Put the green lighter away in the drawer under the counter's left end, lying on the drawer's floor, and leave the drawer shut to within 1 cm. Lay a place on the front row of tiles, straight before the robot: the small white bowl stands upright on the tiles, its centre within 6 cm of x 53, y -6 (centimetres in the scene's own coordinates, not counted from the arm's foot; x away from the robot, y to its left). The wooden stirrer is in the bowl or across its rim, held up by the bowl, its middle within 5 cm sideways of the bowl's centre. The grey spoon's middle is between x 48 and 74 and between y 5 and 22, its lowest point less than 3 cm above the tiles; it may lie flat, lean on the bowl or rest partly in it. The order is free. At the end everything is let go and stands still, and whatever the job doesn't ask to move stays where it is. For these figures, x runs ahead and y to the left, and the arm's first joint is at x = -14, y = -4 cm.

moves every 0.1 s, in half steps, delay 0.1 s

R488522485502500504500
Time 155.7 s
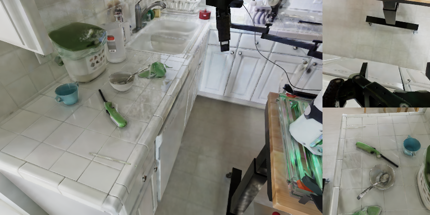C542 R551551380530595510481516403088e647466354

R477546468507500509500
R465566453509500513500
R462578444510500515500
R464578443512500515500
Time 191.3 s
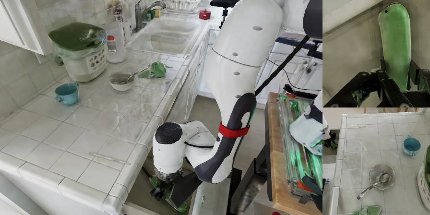C542 R508674325500600499427500432039e571516348

R496504498
hold
R502494502
R504494502
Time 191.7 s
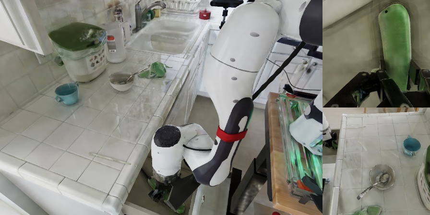C542 R507676324500600500426499432039e570518347

R504494502
R504494502
R504494502
R504494502
R504494502
R504494502
R504494502
R504494502
R504494502
R504494502
R506494501
R506496501
R506498503
R504498502
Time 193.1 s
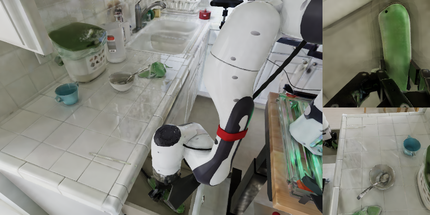C542 R507675324500600500426499432039e570517347

hold
hold
hold
R500500500500502500518
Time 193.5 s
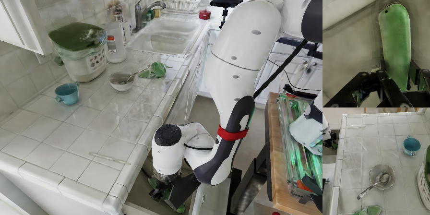C542 R508675325500600500426500432039e570517347

R500502500500502500518
R500502500500500500518
R500500500500500500512
hold
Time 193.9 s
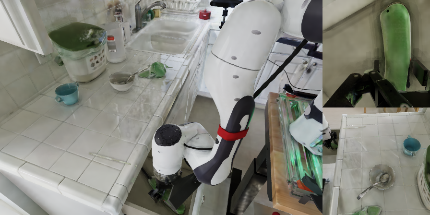C542 R508675325500600500426500433056e570517347

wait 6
R502454500
R506408499
R510364497
R516336496
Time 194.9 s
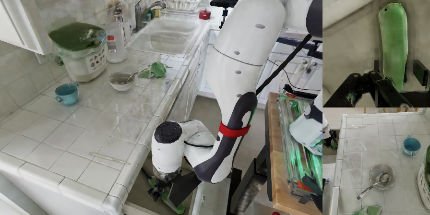C542 R507670325499600500426499432056e573512347

R537336484506494495500
R558346474510486495500
R580372458518476496500
R595392446526466497500
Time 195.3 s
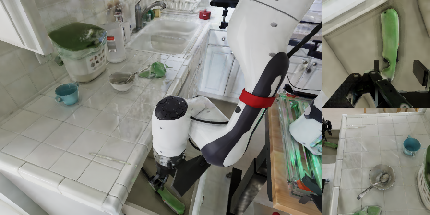C542 R508649324500600503428502431056e582497348

R596420440530464499500
R589440441530466501500
R564460455524474502500
R556476458525472506485
